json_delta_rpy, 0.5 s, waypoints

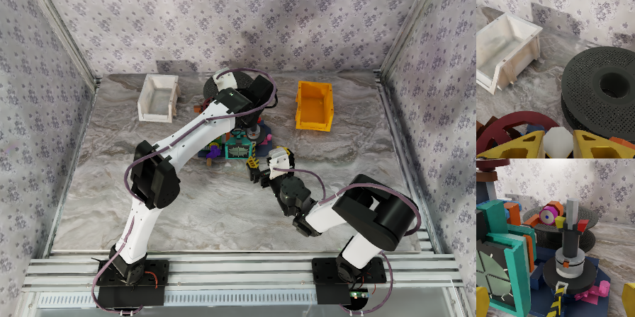R 305 -78 143, 93 35 -7, 35 -94 1, 79. L 453 54 225, 75 43 -50, 49 -87 0, 14. Camera -161 -6 947, 49 1 -87, -1 -100 -1

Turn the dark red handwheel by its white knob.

{"right": {"rotation": {"roll": -0.1, "pitch": 0.1, "yaw": 0.1}, "grip": 0.86}, "left": {"position": {"x": -21.6, "y": -6.2, "z": -2.6}, "rotation": {"roll": 0.3, "pitch": 0.8, "yaw": -0.4}, "grip": 0.11}}
